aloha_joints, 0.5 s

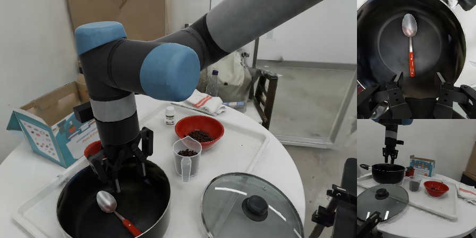R joints -179 -62 100 -124 -89 12, 587 145 151, -8 1 -100, -20 -98 0, 54. Camera 288 400 544, 47 -69 -55, -83 -56 0
[-3.129, -1.080, 1.747, -2.159, -1.557, 0.212, 0.63]

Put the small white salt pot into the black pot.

[-3.363, -0.882, 1.440, -2.084, -1.565, 0.137, 0.64]
